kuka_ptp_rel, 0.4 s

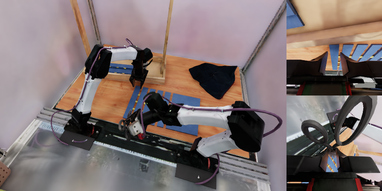R joints 74 69 34 0 -33 -77, 37 48 127, -34 81 -48, 39 58 71, 26. L joints -28 126 102 -60 -4 -27, 366 107 32, 11 1 -99, 0 -100 -1, 48. Camera -325 -133 810, 61 18 -77, 28 -96 0

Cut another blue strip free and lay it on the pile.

R: PTP_REL {A1 2.48, A2 -0.44, A3 -0.62, A4 0.85, A5 2.15, A6 1.32}
R: GRIP(0.0)
L: PTP_REL {A1 -0.04, A2 0.45, A3 -0.90, A4 1.35, A5 0.00, A6 -0.03}
L: GRIP(47.4)
